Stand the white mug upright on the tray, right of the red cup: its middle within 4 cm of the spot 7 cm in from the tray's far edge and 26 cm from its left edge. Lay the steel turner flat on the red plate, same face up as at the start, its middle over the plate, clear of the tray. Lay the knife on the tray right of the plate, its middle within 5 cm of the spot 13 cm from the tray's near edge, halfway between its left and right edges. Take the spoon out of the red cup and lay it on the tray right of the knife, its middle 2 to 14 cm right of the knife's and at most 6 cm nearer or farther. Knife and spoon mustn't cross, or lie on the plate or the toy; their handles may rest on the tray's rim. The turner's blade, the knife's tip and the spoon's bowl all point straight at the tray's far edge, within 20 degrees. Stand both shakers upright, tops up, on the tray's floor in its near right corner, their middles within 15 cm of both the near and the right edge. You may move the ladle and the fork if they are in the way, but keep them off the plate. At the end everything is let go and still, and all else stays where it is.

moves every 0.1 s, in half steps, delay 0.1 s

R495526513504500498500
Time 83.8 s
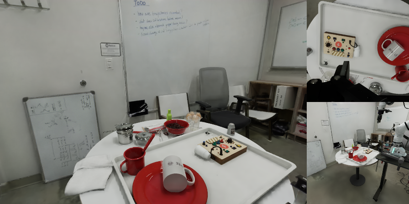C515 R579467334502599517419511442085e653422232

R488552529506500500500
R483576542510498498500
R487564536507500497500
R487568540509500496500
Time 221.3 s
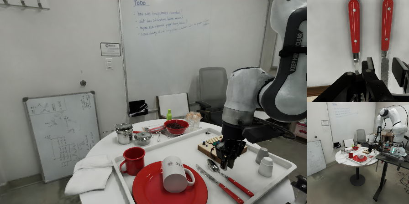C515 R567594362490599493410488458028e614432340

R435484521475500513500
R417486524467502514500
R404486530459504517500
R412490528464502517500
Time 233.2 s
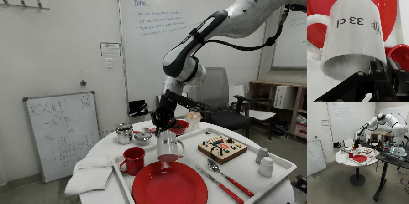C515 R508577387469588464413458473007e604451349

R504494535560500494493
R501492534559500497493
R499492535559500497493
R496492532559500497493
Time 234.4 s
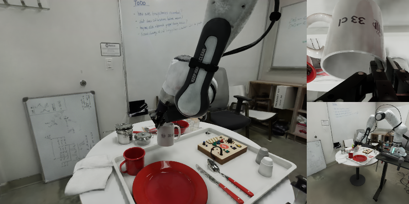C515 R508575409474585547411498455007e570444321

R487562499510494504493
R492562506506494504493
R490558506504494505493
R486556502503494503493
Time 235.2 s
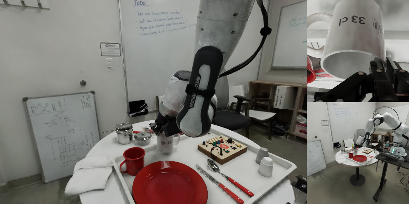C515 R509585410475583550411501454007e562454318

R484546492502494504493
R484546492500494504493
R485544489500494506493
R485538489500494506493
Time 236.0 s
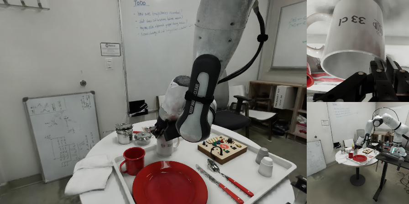C515 R508589410475583551411501454007e561458319

R487528490500496504493
R490522491
R493512494
R498510496
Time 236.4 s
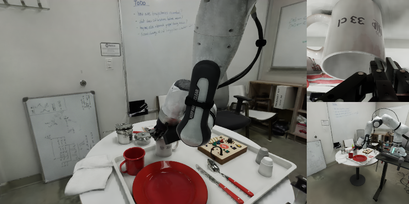C515 R507591409472582551412500452007e560460319

R500508496
R500508496
R500508496
R500508496
R502508495
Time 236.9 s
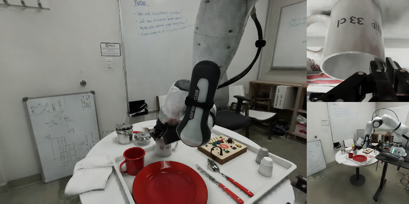C515 R506591409472582551412499452007e560460320

R502508495
R502508495
R502506495
R502504495
R502504495499498498528
R502504495499498498528
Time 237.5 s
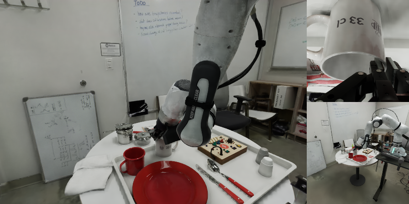C515 R506591409472582550412499452008e560461320

R502504495499500498528
R502498499500500500519
R501492502500500500510
R502490504
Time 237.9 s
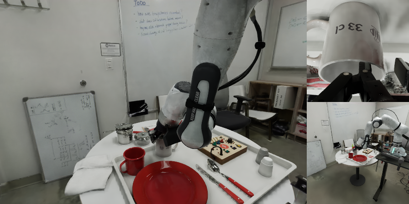C515 R506593408472582550412499452036e560461320

R503490501
R503492501
R504492498
R502492499
R501492497
R503494497
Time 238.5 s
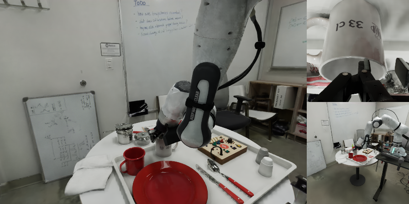C515 R506592409471582550412499452036e560461320

R503496497
R511472489
R516446480
R526428494497502497500
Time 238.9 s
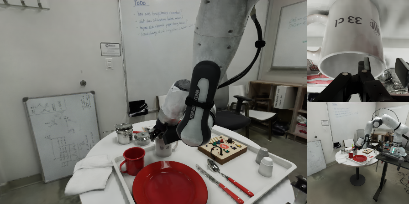C515 R506590409471582550412498452036e561458320

R535416505493502494500
R548426532489506489500
R557440552484506487500
R554456557482506488500
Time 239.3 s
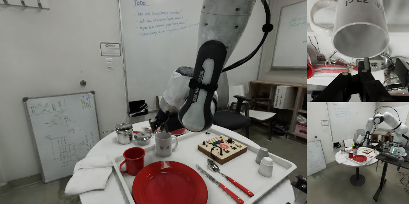C515 R510579413474584548411499454036e568449323

R552476567482506488489
R546492574480506489490
R533506562483506490492
R526528563485504491500
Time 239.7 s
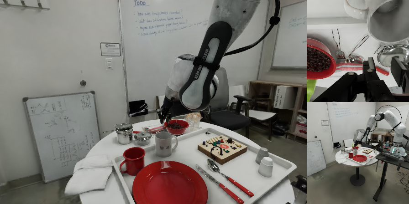C515 R519574423480589541409499458025e579444331

R525546563485504491500
R517556556487502490500
R515574561488504492500
R514588564488504492500
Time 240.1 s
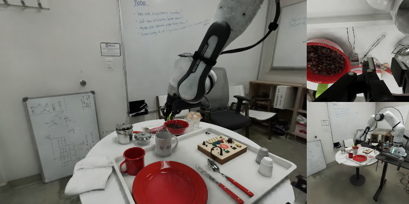C515 R525577431484592536408500461025e585447338

R513594562486504493500
R511602563486504493500
R509604563485504495500
R505598559488504497500
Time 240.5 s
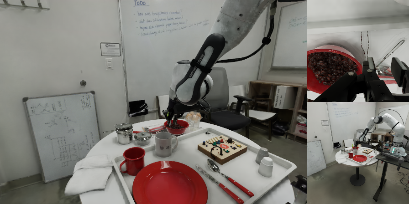C515 R530586439490594531407502463025e587457344

R498594546488504498500
R492588534491502499500
R488580523494502500500
R484568513
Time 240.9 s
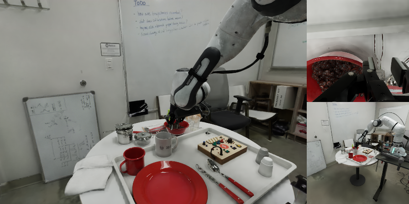C515 R532596445491595529407502464025e588467348

R483560507
R484554503
R486550502
R487548499
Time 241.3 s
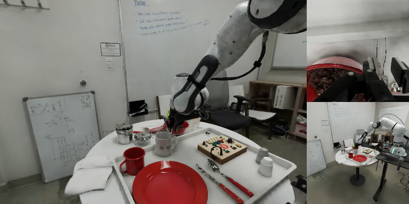C515 R532600446491595529407502465025e588472349

R486548497
R488548497
R488544497
R488538497
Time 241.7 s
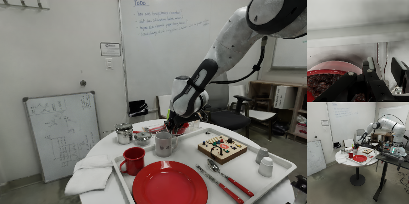C515 R532603446491595529406502465025e588475349

R488532497
R488528497
R487528495
R488524497
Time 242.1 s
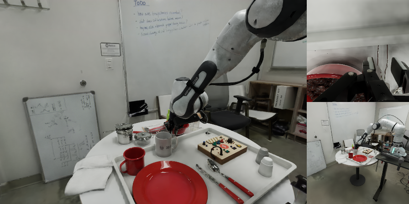C515 R531605446491596528406501465025e588477349

R490518498
R493510499
R496502502
R501496502
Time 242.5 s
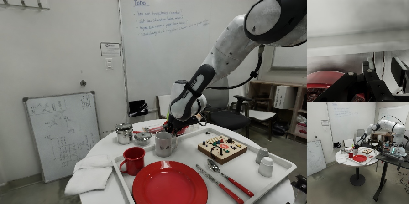C515 R530608446491596527407501464025e587480349

R503494503
R504496500
R506496500
R506498498
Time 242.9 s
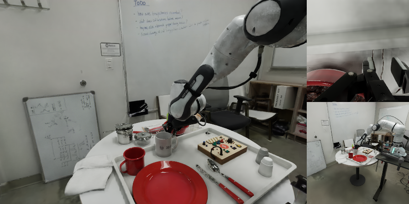C515 R529608446491596527407501465025e587481349

R506498498
R503498497
R503498497
R502498495
